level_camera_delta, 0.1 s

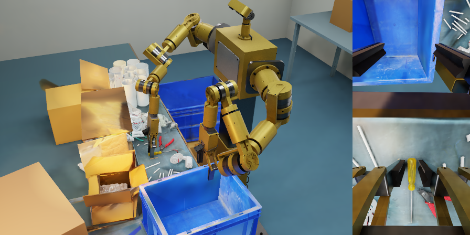R -136 1309 1582, -9 99 -10, -28 7 96, 27. L 118 1068 1169, -3 100 3, -36 -3 93, 91. Camera 1330, 0 56 83, 100 0 0

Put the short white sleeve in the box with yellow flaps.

R500495501500500500501 L500500500500500500500
